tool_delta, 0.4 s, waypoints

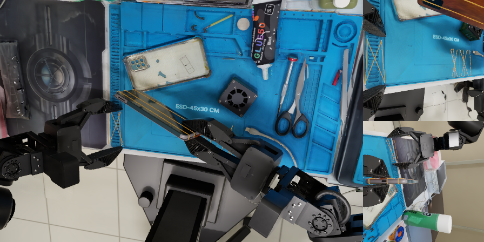R -103 575 -206, -88 34 34, 36 1 93, 8. L -266 693 -260, 58 82 -4, -6 0 -100, 86. Camera 702, -18 93 -32, 98 19 0

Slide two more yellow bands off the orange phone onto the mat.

R499500500500500500492 L501500496500500500499
